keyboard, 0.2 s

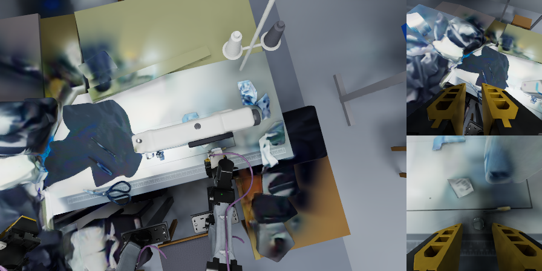R 50 925 -33, -13 82 56, 97 0 23, 44. L -484 552 -188, -45 70 55, 78 0 63, 22. Camera 952, 0 100 8, 100 0 0

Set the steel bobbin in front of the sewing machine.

R> f6 w1
